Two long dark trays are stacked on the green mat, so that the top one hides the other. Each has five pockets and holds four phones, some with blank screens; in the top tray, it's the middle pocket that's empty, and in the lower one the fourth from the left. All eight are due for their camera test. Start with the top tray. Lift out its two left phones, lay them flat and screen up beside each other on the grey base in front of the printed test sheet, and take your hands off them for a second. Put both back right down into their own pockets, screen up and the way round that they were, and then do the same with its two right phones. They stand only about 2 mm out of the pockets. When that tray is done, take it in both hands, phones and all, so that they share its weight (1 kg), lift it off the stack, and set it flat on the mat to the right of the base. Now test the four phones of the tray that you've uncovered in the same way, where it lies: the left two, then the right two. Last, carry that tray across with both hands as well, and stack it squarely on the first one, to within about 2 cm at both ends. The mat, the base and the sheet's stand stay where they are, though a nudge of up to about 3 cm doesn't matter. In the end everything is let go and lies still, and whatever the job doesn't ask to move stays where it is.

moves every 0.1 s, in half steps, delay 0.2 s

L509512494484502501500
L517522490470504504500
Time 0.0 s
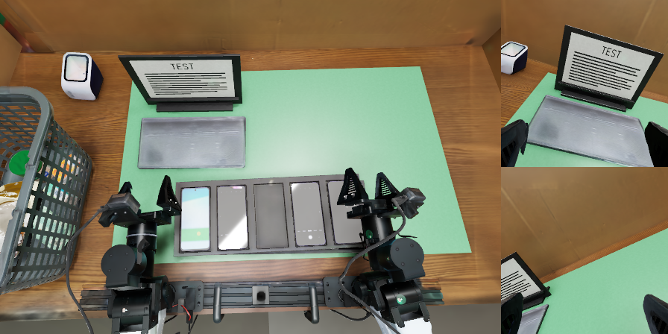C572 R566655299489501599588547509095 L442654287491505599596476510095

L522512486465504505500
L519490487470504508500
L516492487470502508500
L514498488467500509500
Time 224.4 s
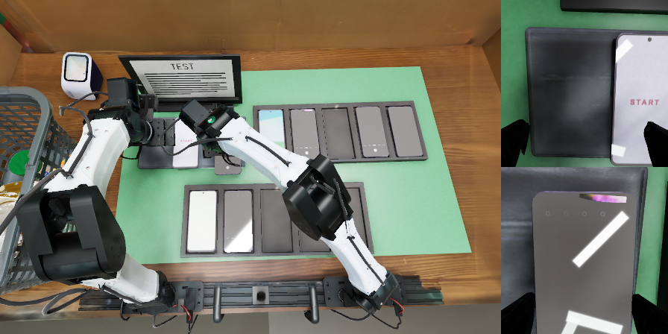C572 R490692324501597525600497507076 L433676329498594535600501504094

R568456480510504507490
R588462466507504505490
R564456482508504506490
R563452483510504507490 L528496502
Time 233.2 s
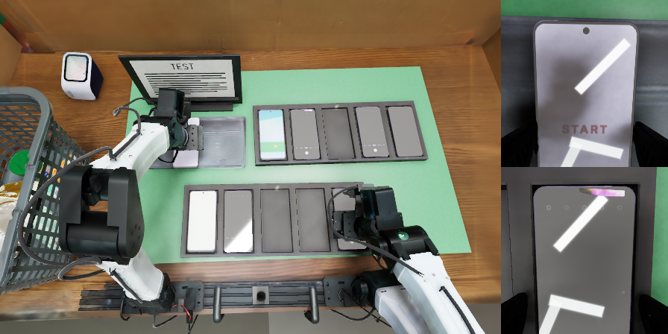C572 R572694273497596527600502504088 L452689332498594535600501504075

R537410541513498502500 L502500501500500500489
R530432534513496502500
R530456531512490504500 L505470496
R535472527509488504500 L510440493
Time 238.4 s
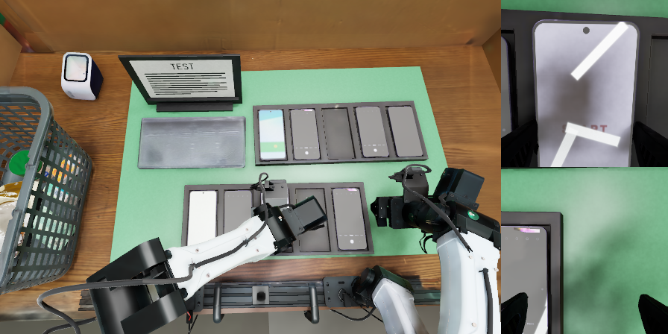C572 R593680280496595530600503505088 L515684276505593536600493503075

L502494501
L502494501
L502494501
L502494501
L500496500
hold
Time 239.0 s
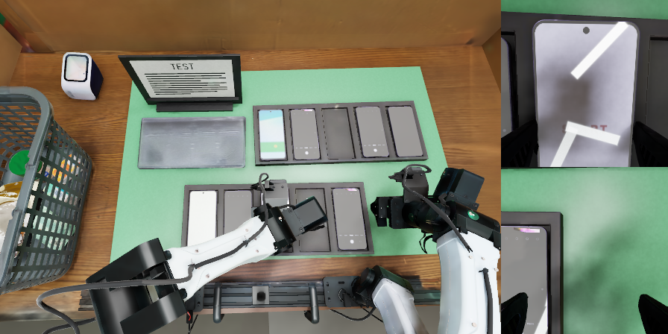C572 R593680280496595530600503505088 L515684276505593537600493502075

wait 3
L503510495494500501490
L506518492492500501490
L506520492492500501490
L506524492492500501490
L504528491490500503490
L498530489490500507490
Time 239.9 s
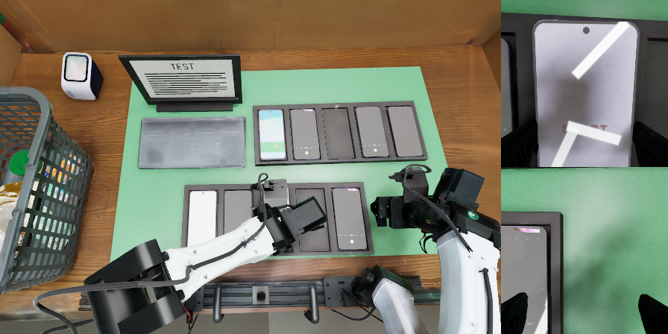C572 R593680280496595530600503505088 L516684276506593537600492502075

L493530485489500509490
L493526485488500506490
L493524483488500506490
L494526484488500506490
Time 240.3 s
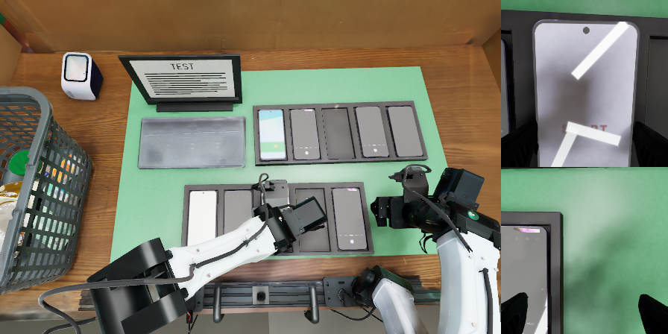C572 R593680280496595530600503505088 L516685276506593536600493502075

L495528487490500507490
L498526489491500506514
L499524492491500506514
L500522493492500504510
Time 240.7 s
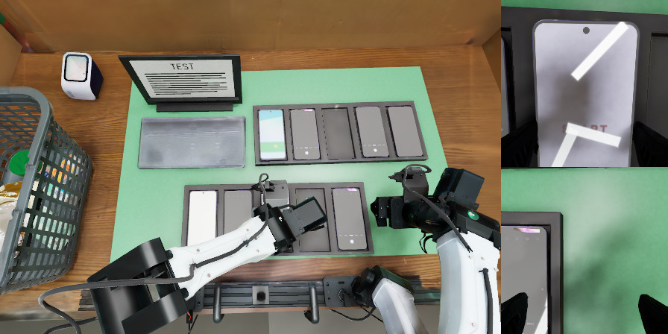C572 R593680280496595530600503505088 L516685276506593535600493502077

L502520494493500503500
L502520494493500503500
L500520493492500504500
L499520492492500504500
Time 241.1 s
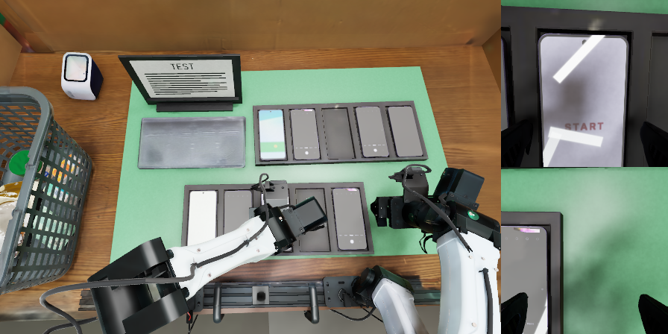C572 R593680280496595530600503505088 L516685276506593535600493502088

L500520493492500504500
L500520493492500504500
L502514494
L502504497
